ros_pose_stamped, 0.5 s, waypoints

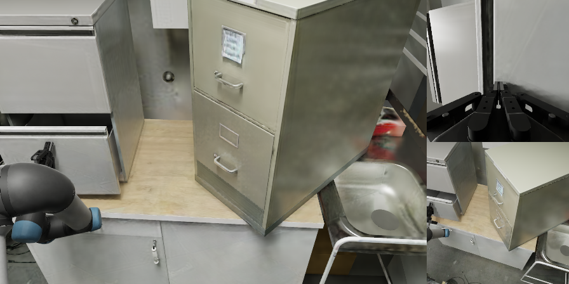R 637 284 290, 91 4 41, 41 1 -91, 1. Camera -208 -288 976, 79 3 -61, 4 -100 0
pose: {position: {x: 0.6373, y: 0.2841, z: 0.2898}, orientation: {x: -0.394, y: 0.374, z: -0.581, w: 0.606}}
gripper: {position: 0.0013}

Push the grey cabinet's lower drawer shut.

pose: {position: {x: 0.6673, y: 0.2852, z: 0.2898}, orientation: {x: -0.393, y: 0.374, z: -0.580, w: 0.608}}
gripper: {position: 0.0000}
